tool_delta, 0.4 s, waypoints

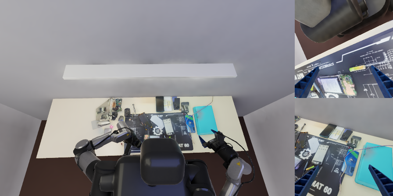R 434 1003 186, -33 58 75, 92 0 40, 101. L -48 1201 118, 35 88 -33, -82 45 35, 101. Camera 1272, 1 91 42, 100 -2 0

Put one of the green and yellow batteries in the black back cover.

L485503507464501584500
